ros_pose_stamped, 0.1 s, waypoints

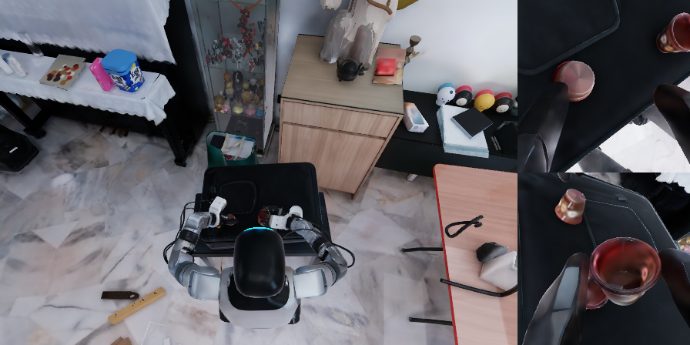R 310 -33 803, 48 79 -38, 80 -23 56, 48. L 311 121 774, 32 -53 -79, -46 -81 35, 59. Camera -134 -16 1846, 53 1 -85, -1 -100 -2
right_pose: {position: {x: 0.3104, y: -0.0325, z: 0.8026}, orientation: {x: -0.558, y: -0.613, z: -0.549, w: 0.105}}
right_gripper: {position: 0.0480}
left_pose: {position: {x: 0.3111, y: 0.1213, z: 0.7735}, orientation: {x: 0.926, y: -0.191, z: 0.224, w: 0.238}}
left_gripper: {position: 0.0595}

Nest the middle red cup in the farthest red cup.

right_pose: {position: {x: 0.3092, y: -0.0323, z: 0.8003}, orientation: {x: -0.623, y: -0.539, z: -0.546, w: 0.148}}
right_gripper: {position: 0.0368}
left_pose: {position: {x: 0.3137, y: 0.1273, z: 0.7678}, orientation: {x: 0.925, y: -0.208, z: 0.254, w: 0.192}}
left_gripper: {position: 0.0605}
